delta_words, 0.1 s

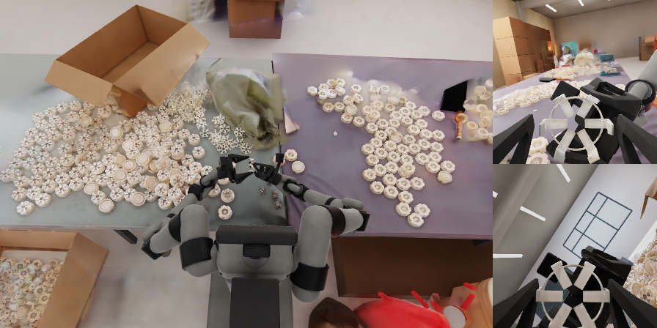R 31 1018 621, -82 -50 28, -29 78 55, 59. L 10 1013 616, 96 -23 17, 20 12 -97, 72. Camera 1233, 0 85 52, 100 0 0

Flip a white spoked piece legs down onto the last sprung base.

R right 0 close 5 L left 17 up 4 near 3 tipaway 0 open 1
